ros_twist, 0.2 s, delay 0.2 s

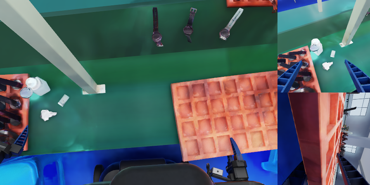R 123 -386 17, 94 -1 -35, 35 1 94, 56. L 251 418 240, 77 -30 -56, -37 -93 -2, 102. Camera 182 -4 1040, 18 -1 -98, -8 -100 0

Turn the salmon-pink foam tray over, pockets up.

right_twist: {linear: {x: 0.001, y: 0.001, z: -0.002}, angular: {x: 0.00, y: 0.00, z: 0.00}}
right_gripper: {position: 0.056}
left_twist: {linear: {x: 0.000, y: 0.000, z: 0.000}, angular: {x: 0.00, y: 0.00, z: 0.00}}
left_gripper: {position: 0.102}
